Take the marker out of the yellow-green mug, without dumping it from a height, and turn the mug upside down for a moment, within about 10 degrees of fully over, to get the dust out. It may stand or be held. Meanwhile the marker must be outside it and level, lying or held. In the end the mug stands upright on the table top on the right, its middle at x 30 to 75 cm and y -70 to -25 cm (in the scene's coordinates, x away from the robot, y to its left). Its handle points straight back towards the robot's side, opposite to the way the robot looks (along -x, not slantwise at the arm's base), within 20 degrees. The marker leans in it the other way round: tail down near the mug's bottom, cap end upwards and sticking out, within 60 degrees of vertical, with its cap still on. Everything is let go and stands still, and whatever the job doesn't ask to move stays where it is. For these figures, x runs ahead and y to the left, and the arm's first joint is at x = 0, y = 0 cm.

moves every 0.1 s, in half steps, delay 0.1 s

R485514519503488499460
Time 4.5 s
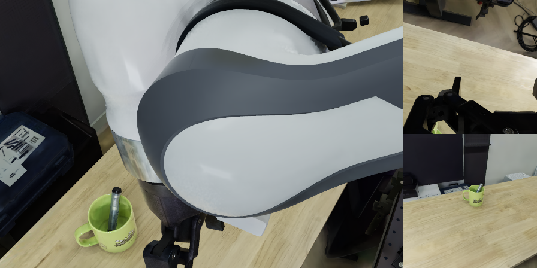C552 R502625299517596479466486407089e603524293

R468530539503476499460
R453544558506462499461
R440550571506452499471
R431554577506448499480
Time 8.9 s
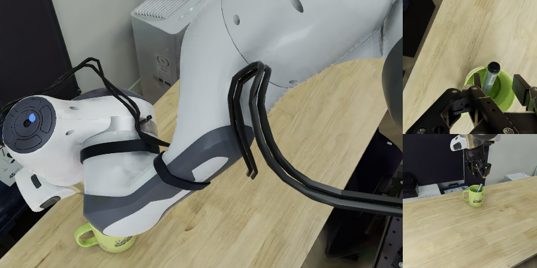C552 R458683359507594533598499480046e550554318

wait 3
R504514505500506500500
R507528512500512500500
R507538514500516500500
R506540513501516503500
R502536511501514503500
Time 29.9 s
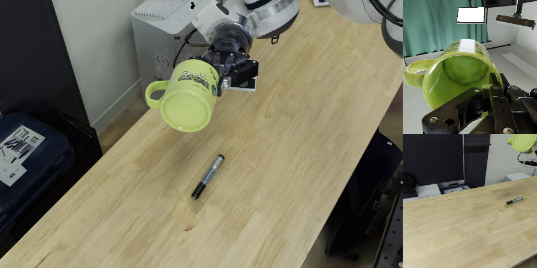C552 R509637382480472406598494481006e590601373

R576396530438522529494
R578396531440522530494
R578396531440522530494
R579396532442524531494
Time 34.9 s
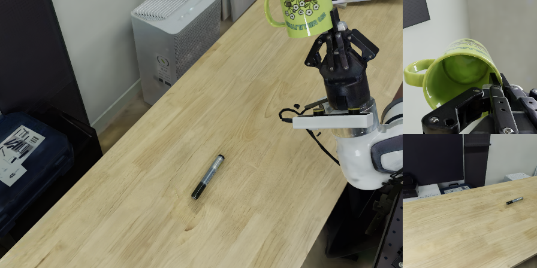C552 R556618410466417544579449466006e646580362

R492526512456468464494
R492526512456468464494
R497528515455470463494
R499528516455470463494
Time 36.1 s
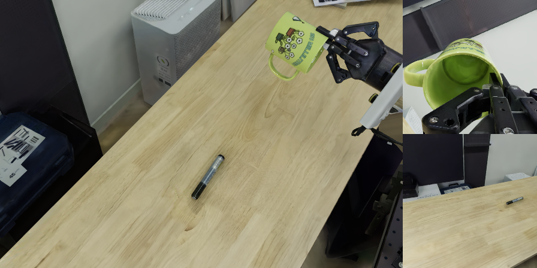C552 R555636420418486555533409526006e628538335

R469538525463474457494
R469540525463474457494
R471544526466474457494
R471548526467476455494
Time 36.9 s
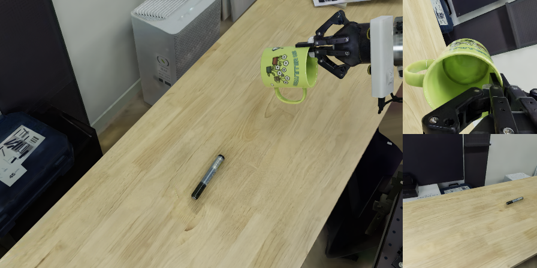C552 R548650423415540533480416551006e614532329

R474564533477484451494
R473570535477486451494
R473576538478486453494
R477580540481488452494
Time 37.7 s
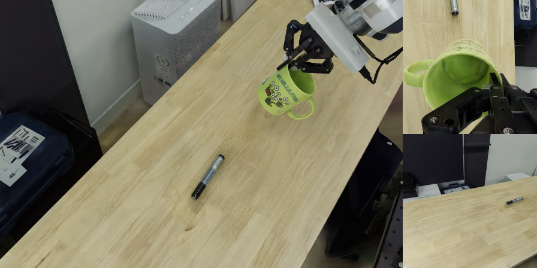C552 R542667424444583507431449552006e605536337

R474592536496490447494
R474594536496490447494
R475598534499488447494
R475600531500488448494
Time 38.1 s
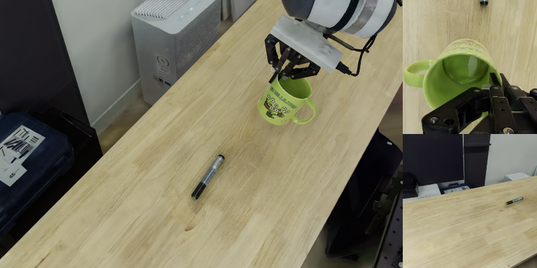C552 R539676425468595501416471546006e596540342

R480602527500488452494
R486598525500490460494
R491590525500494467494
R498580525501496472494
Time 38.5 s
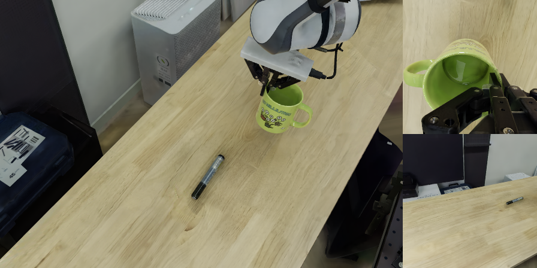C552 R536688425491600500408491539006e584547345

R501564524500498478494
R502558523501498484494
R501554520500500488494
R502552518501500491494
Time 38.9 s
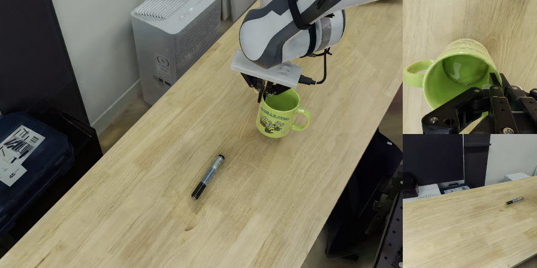C552 R536692426497600500407497537006e580550347

R501554517500502493494
R501554517500502493494
R499554516502502494494
R499550516502502494494
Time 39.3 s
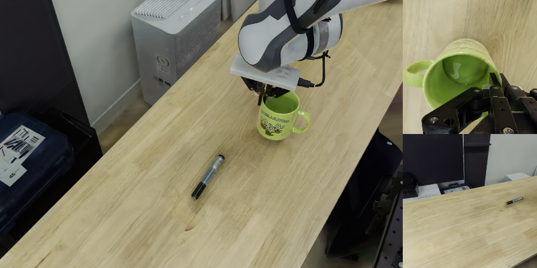C552 R536695426498600499407498537006e579552348

R496544517502500494494
R496540517503500495494
R496536517503500495494
R498536518503500495494
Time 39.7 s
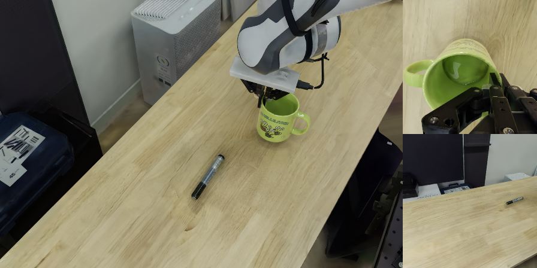C552 R536696426498600499407499537006e578553349

R498536518503500495494
R497534515
R498528511
R498518506
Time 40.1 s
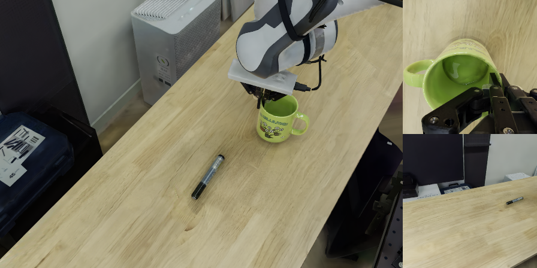C552 R536699427500600500407500537006e577555350

R499506502
R501502498
R502502497
R502502497
R502502497
R502502497
R502502497
R502502497
R502502497
R502502497
R502502497
R502502497
R502502497
R502502497
R502502497
R502502497
R502502497
R502502497500500500540
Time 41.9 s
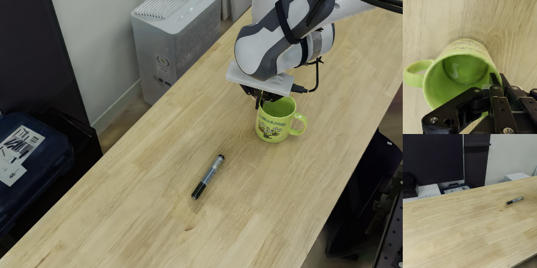C552 R536700428500600500407500538006e577557351

R502502497500500500540
R502502497500500500538
R499496502500500500529
R495490504500500500520
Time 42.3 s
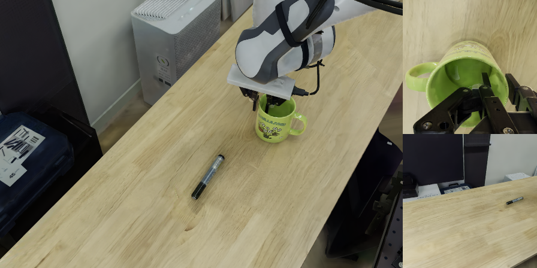C552 R537702427501600500407501538031e577557352

R495488504502500501511
R495488504
R495488504
R497490501
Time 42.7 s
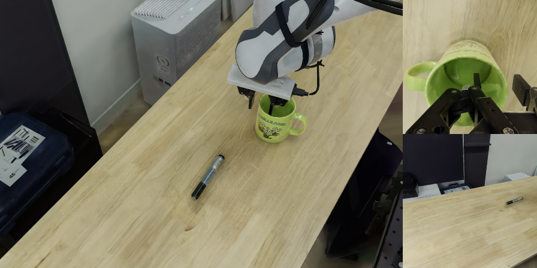C552 R536702428501600500407500538047e577557352

R497492501
R498494499
hold
R500500496
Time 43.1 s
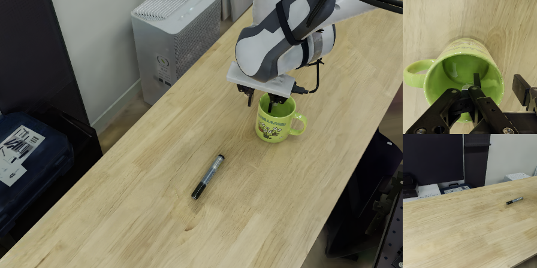C552 R536701429500600501407500538047e577556351

R502502497
R503468495
R502434497
R490404479499502497500
R480386461502504497500
R467412433503504495500
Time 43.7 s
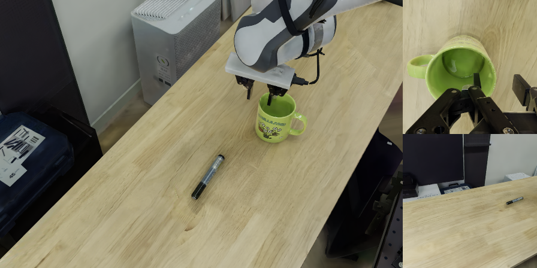C552 R534693429500600501407500537047e577553348

R460444412505506496500
R458476403504506493500
R477496425503504495500
R476502434506504494500
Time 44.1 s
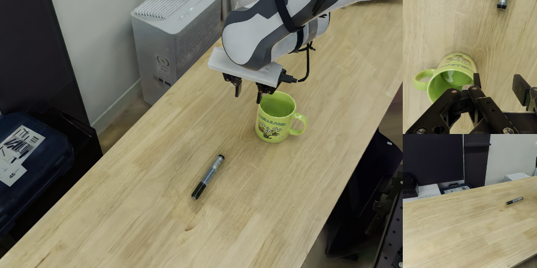C552 R525683416502600502408501539047e576545339

R474504438509506497500
R464502434511506498500
R469500444508504498500
R466502442508504498500
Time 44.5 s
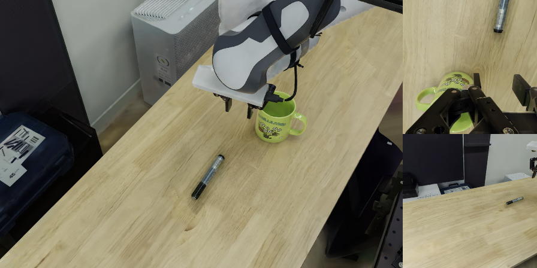C552 R520684408504600504408502540047e574544335

R464502441510504499500
R460506433510506499500
R468506446510504499500
R465512444508504498500
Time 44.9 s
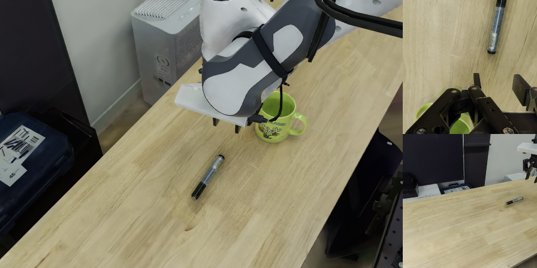C552 R514685399505600507409502541047e571543330

R463516443510504499500
R458522437510504499500
R467520452509504501500
R466532454507504500500
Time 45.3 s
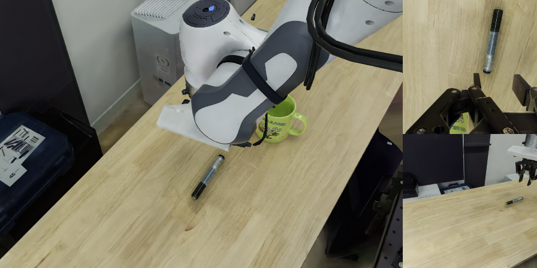C552 R507687389507599510409502542047e567543326

R467544459507504500500
R466552461510504499500
R466554464510504499500
R471554472507504500500
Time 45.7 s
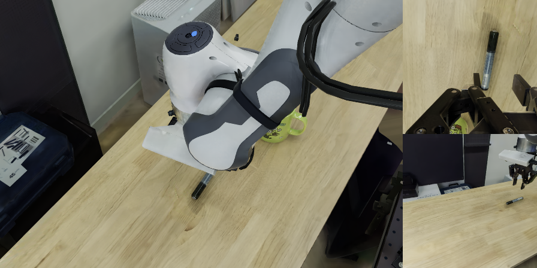C552 R502690381508599512410502544047e564544323

R478550483506502502500
R482544495506502502500
R483538504506502502500
R483534504
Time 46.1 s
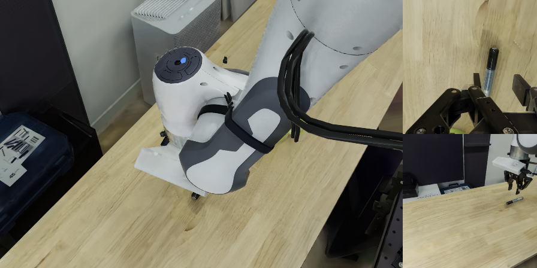C552 R500696376508599513410502544047e559547322

R481532504
R481532504
R480532506
R481530507
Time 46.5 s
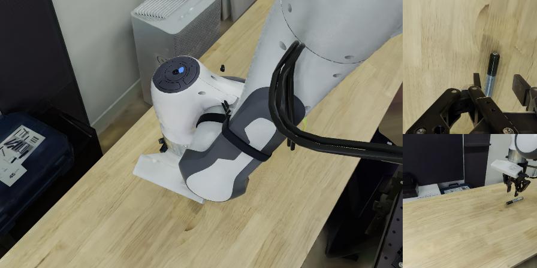C552 R499698375509599513411502545047e558548322

R483526508
R483520511
R485516512
R485514512
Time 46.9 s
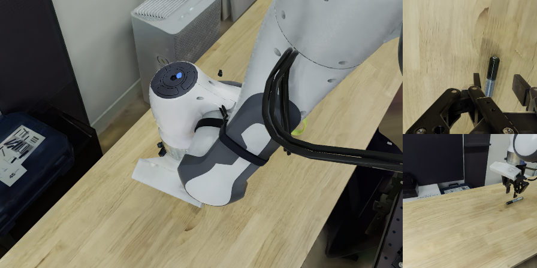C552 R499700375509599513411502545047e556549322

R488514511
R489514510
R494512506
R495508504
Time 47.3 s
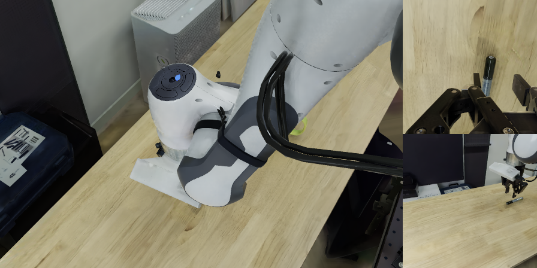C552 R498701376508599515411500545046e555550322

hold
hold
R501496498
R501496498
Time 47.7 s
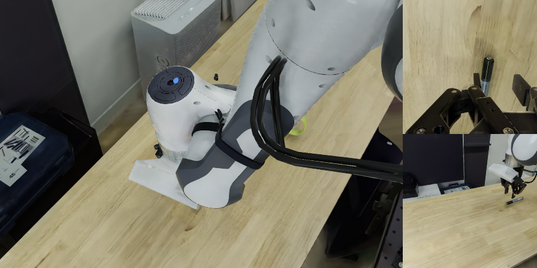C552 R497702376508599515411500545046e554551322

R504496498
R504496498
R504496498
R504496498
R502496497
R502496497
R502496497
R504496498
R504496498
R504496498
R504496498
R504498498
R504498498
R504500498
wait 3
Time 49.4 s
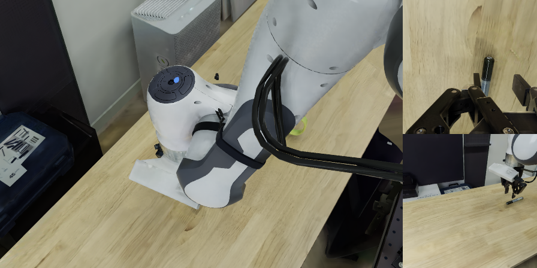C552 R497702376508599515411500545046e555551322

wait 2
R503522502501504498500
R505542503
R507556504501506498500
R501562506501506498500
R497562508
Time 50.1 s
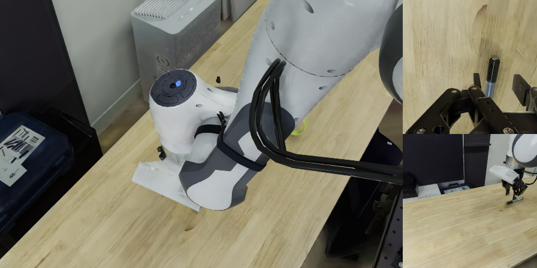C552 R499705376509598515412501547046e554552323

R491556511
R485550512
R481544514
R481542514
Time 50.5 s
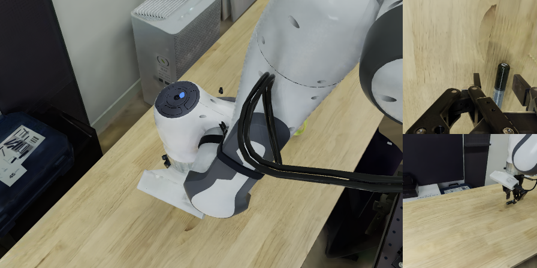C552 R501710375510598515412502548046e551556324

R481540514
R481542514
R482538512
R482532512
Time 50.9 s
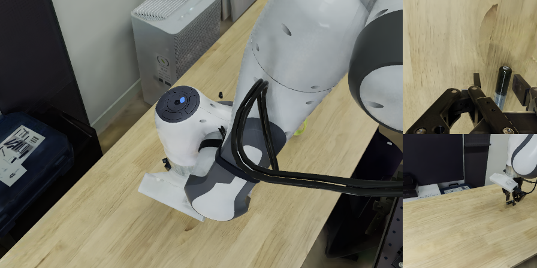C552 R501713376510598515412502547046e550557324

R482528512
R481524511
R481522511
R485520509501502503460
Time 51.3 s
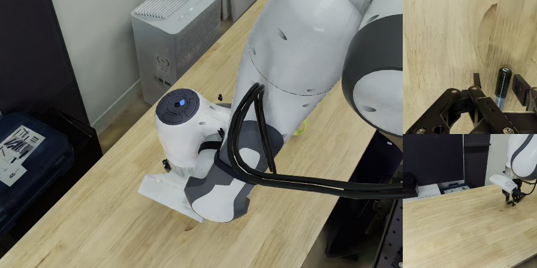C552 R501714376510598515412502548046e549559325

R490516505501502503460
R493510503499502502460
R497502501500502500467
R500496500500500500476
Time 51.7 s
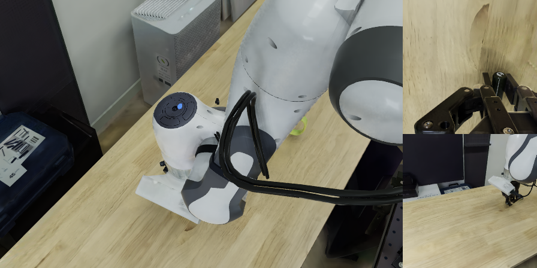C552 R499717377509598516412500548021e548561325

R504496498500500500483
R505496496500500500483
R505496496500500500483
R505496496
R505496496
R505496496
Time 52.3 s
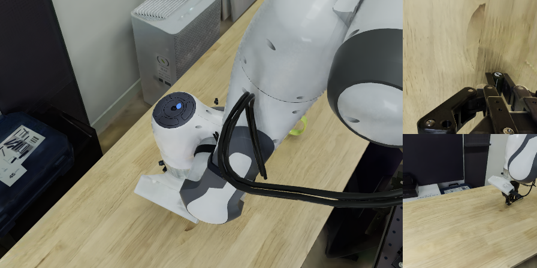C552 R498717378509598516412500548017e547562325

R505496496
R505496496
R505496496
R505496496
R505496496
R503496495
R502496497
R501496498
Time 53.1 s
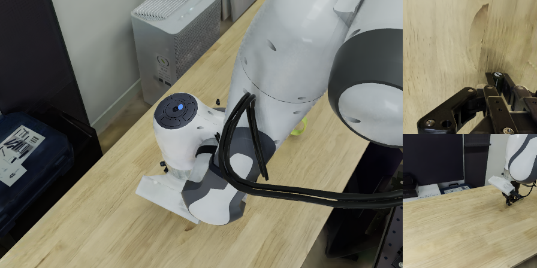C552 R499717377509598516412500548017e547561325

R498496499
R497496501
R496498502
hold
